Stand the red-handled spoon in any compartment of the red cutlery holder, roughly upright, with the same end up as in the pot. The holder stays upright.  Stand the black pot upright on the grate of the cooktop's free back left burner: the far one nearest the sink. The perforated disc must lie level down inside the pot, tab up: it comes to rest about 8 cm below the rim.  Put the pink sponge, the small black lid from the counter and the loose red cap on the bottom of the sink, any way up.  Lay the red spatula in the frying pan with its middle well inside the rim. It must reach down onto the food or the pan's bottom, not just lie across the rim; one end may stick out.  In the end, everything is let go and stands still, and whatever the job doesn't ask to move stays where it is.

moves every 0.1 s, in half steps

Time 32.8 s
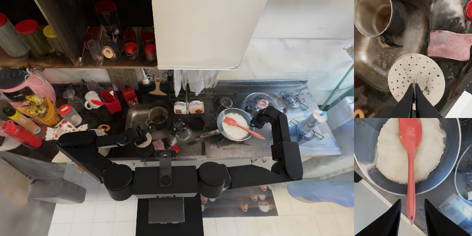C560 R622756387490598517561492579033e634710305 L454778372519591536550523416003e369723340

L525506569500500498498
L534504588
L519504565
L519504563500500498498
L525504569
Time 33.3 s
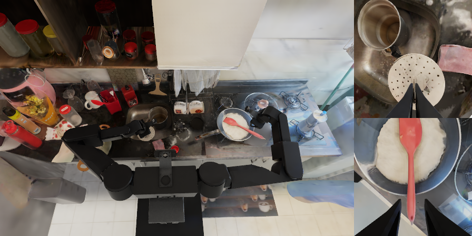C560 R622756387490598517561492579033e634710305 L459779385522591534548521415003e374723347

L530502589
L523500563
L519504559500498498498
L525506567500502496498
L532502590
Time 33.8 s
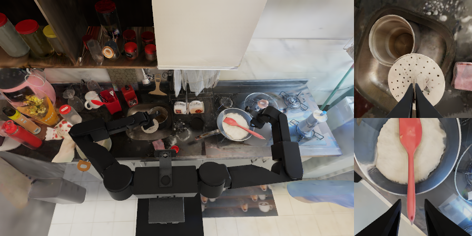C560 R622756387490598517561492579033e634710305 L463779398524591535547521414003e379723353

L521500563
L519502561
L525506567498500498498
L531504573
L526500577
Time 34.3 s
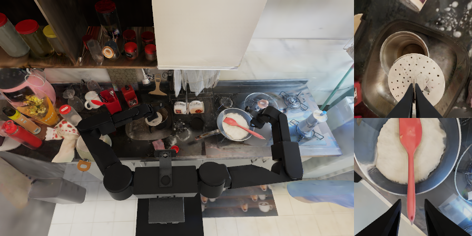C560 R622756387490598517561492579033e634710305 L469779413525591534546520414003e388722361

L524502577
L527514575
L525526565
L514542541
L507556520
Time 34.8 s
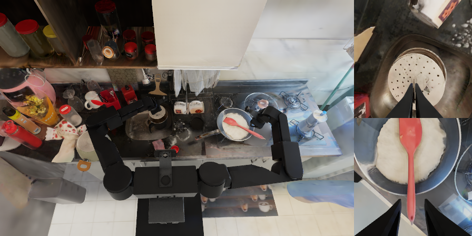C560 R622756387490598517561492579033e634710305 L473780426526590536548520414003e396722367

L506568504
L506582496
L510582496
L510578498e522548505
L508572500e520548503
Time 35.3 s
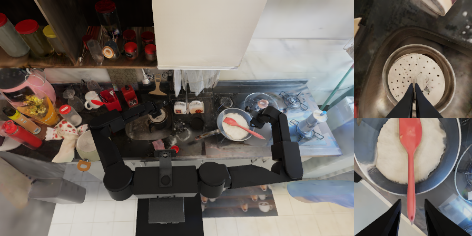C560 R622756387490598517561492579033e634710305 L473795426525590536547521415003e398730367

L510568496
L508554500
L508534502
L508532500
L510534498
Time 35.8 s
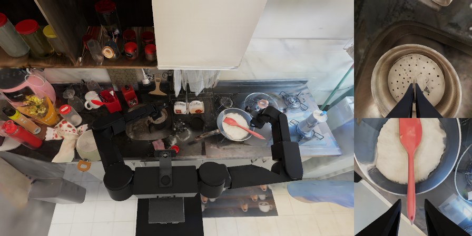C560 R622756387490598517561492579033e634710305 L473801427526590536548521415003e400734367

L510540496
L508540496
L508536498
L508536498
L508536498
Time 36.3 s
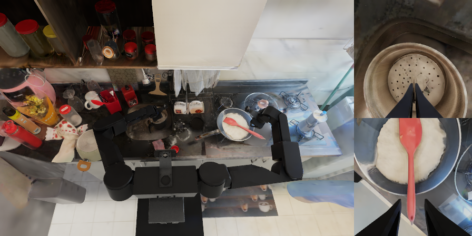C560 R622756387490598517561492579033e634710305 L473804427526590536548520415003e400736367

L508530496
L508526496
L508520498
L508520498
L508520496
L508520496
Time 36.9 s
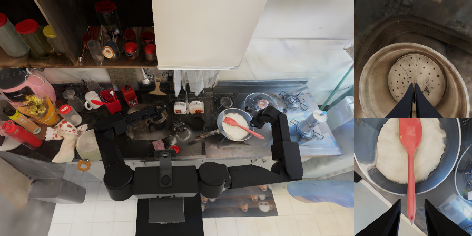C560 R622756387490598517561492579033e634710305 L474807427525590536548520415003e401737367

L506516496
L504508498
L500502502
hold
hold
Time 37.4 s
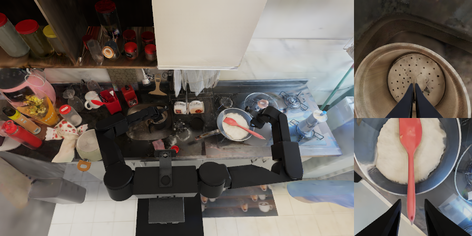C560 R622756387490598517561492579033e634710305 L475808426525590535548520414003e402738368

R470508505502496500500 L500500500500500500520
R442516507502494500500 L500500500500500500520
R424524506502488498500 L500500500500500500515
R418526506502486500500
R418530504500488500500 L500498500
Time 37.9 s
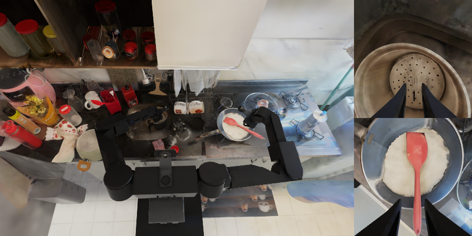C560 R610757389489597521560489580033e634711305 L475808426525590535548520414021e402738368

R412534506500486498500
R408534508500484500500 L498478500
R410532506500484500500 L498456500
R414532506500486500500 L498440500
R412532504500486500500 L498428498502502496540
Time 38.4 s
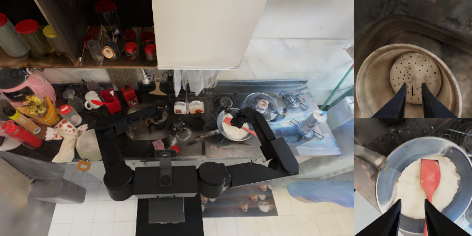C560 R594762391488597523555487583033e634713311 L475806425523591534547520414021e402736368

R412532504502486500500e490510544 L486428497502502496540
R410532504502486500500e488508547 L474436495500502498540
R414522506502486498500 L468440489498502498540
R409518510504484500500 L469440485498502498528
R411518510506486502500 L467442482498502498512
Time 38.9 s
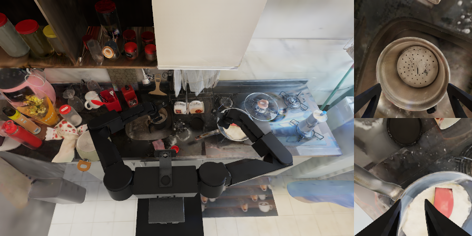C560 R574768394486596524549485586033e631717322 L470793423524592531545518413094e396729365

R412522506504486502500 L461450478498504498500
R414526504502486500500 L457458476496504498500
R412528502502486500500 L451462474496502500500
R412530500502486500500 L451462474496504500500
R414530500502486500500e467514561 L455460470496506498500e454484464
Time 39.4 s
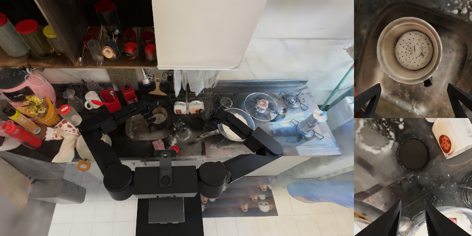C560 R558771397484595528543482588033e626722333 L462788417524594525542513410095e388725361

R414530500500488502500e465512562 L453460474498504500500e456486464
R416522504502488500500 L453462472496502498500
R414516508506488500500 L453466468494504500500
R412516506506486502500 L453460472496504500500
R412522500504486502500 L455458474498502500500
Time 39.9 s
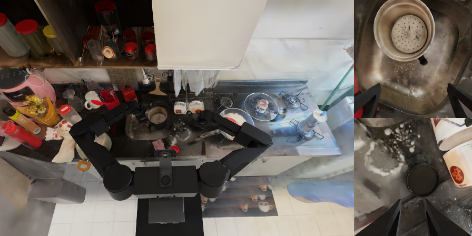C560 R538777399481594529537479591033e616726348 L450782410523596518538508408095e379722353

R416524502502488500500e449514560 L453462472496504500500
R414526500502488500500e445510562 L455462470496504498500
R418524506504488500500 L453462472498504500500
R417516510504490502500 L453464468498506500500
R421520512504492500500 L455464470498504500500
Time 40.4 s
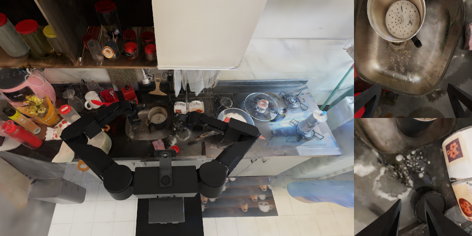C560 R519782400478593530530477593033e604730361 L440777403523597512534504406095e373717346

R419524510504490500500 L455464468496504500500
R420526508502490500500e434510549 L458464466498506500500
R420526508502492500500e432506547 L456466466498506502500
R423522510504492498500 L458470460498510502500e476464459
R419516514506492500500 L460472460500512502500e476462459
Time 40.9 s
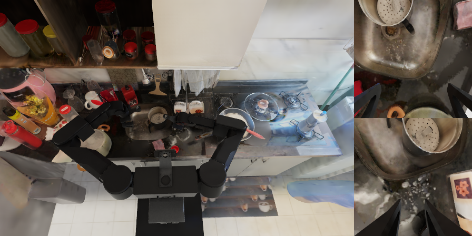C560 R503787401476592530524476594033e591733371 L431772397522597507527501404095e368713339

R419520512506492500500 L460474456498512504500
R419522510504492500500 L462478454498512502500
R422526508502492500500 L464480452500512502500
R428524509504492500500 L466478454500512502500
R450518506 L478482467500508500500e487472469
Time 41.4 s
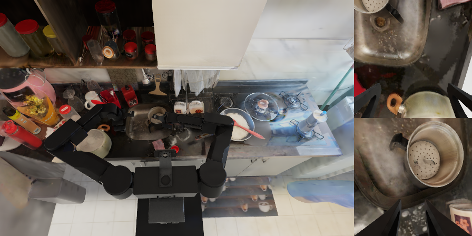C560 R485790405474591533519471594033e575736378 L422769388519598503516500401095e363709331

R460516502 L483484473500506500500e491472476
R462516504502496500500 L479484473502508504500
R456518500 L481488471500508502500
R462516496 L485490473
R468516497500496500500e470502509 L489488479502504498500
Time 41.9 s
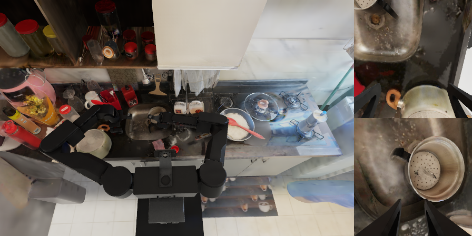C560 R477792406472590533517470594033e567737380 L419767383518598501510500400095e362705327

R474516497e474502507 L491488480502504498500e493480480
R478512499 L489488483502504500500e495476482
R476506499 L487488483
R474506499502496500500 L491492482500502500500
R474508497 L489492481500504500500
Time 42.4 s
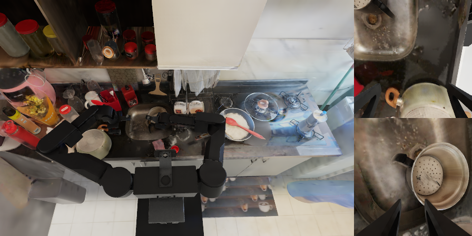C560 R474794406472590533516470594033e564737381 L417766381518598501507499400095e362703326

R480506497 L495490488
R486504497 L496492492
R490504498 L496492492
R490504498 L496492490
R492504496 L496492492
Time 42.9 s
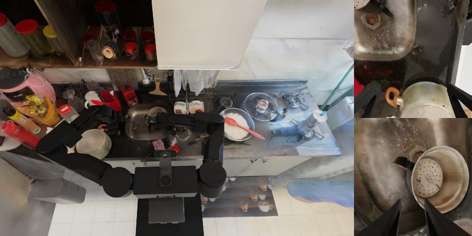C560 R472794406472590533515470594033e562737381 L417766380518598501506500400095e362703325

R494502498 L498496492
L500498496
hold
hold
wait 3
R488526509
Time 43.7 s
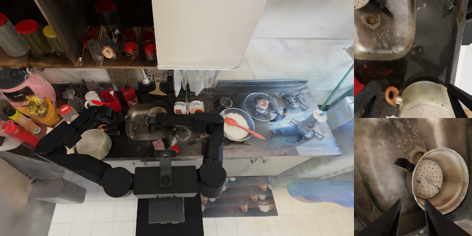C560 R471795407472590534514469594033e561737381 L417765380518598501506500400095e361703324

R477550521
R481554517
R491554514
R493548518
R495540514
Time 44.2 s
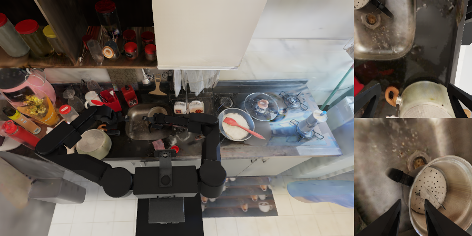C560 R467804411471589534514468594033e555741381 L417765380518598501506500400095e361703324

R498530504
R500516502
R500512500
R498510498498500500466
R500510496498500500466
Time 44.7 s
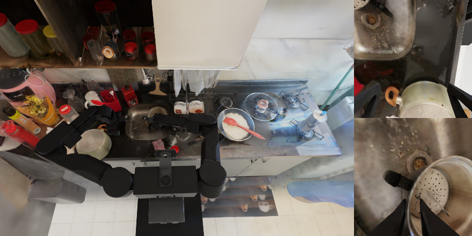C560 R466808413472590534514469594013e553742381 L417765380518598501506500400095e361703324

R500508496498500500480
R502506496498500500495
R502506496498502500495
R502506496498502500495
R502488494
R502470494
R502432496
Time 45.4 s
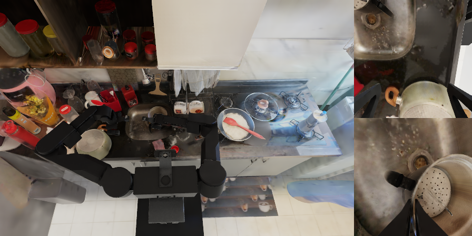C560 R466807411474591533514470594006e553741381 L417765380518598501506500400095e361703324

R498402496
R494368504506498506495
R500352510508500508495
R509364484506498508495
R516378459506498506495
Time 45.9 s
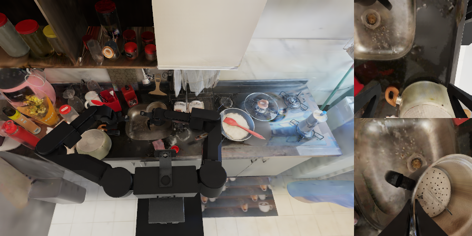C560 R467784407474591532515471595006e557731383 L417765380518598501506500400095e361703324

R523392433506496508495
R524398421506494510495
R526402415506494510495e542436496
R528402417508496508495e534422498
R520428451510494502495
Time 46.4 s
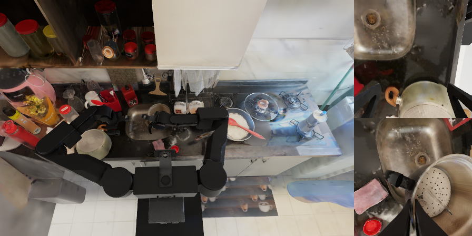C560 R473765390470589534516470594006e565722383 L417765380518598501506500400095e361703324

R507466476504494502495
R504486498
R506490502
R506490502
R506488502
R504490504
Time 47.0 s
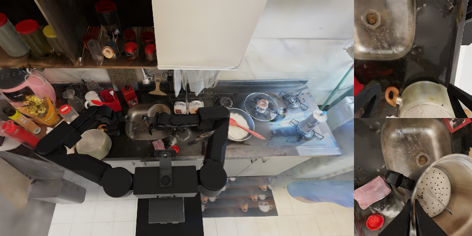C560 R474763388469589534515470594006e566720382 L417765380518598501506500400095e361703324

R502490502
R500492500
R500494500
R500494500
R502496502
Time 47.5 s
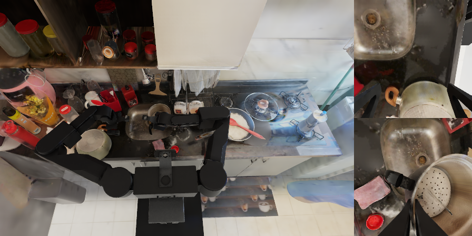C560 R474762388469589534515469594006e567719382 L417765380518598501506500400095e361703324

hold
hold
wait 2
R522480497
R544460494
R558444499e561432479
